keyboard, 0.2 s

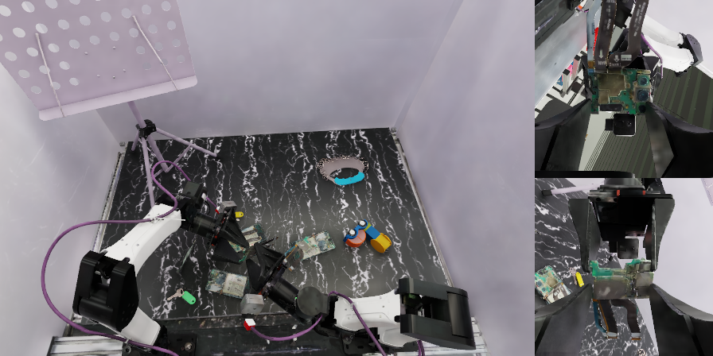R -58 767 272, -80 -11 59, 38 -85 36, 60. L -86 760 284, 91 30 -28, 39 -85 36, 60. Camera 974, -2 83 56, 100 3 0

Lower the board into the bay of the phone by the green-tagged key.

R> r1 j1 z24 L> a1 w1 x5
